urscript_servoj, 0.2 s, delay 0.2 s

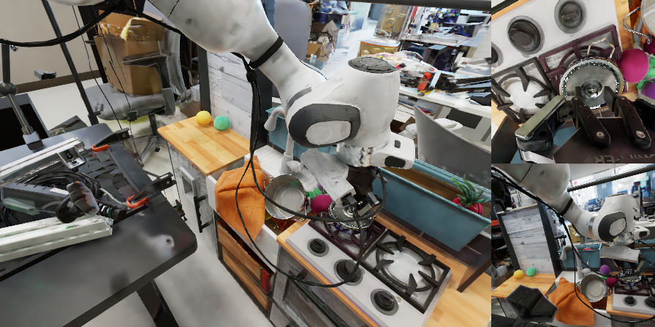R joints -23 71 -9 -65 17 147 -19, 690 -384 196, 19 -7 -98, 34 94 0, 40. Camera 238 -545 633, 50 63 -60, 79 -62 1
servoj([-0.4096, 1.2461, -0.1497, -1.1293, 0.2982, 2.5698, -0.3233])
rq_move(139)

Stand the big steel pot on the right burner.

servoj([-0.3995, 1.1674, -0.1532, -1.2063, 0.2994, 2.5682, -0.3281])
rq_move(140)
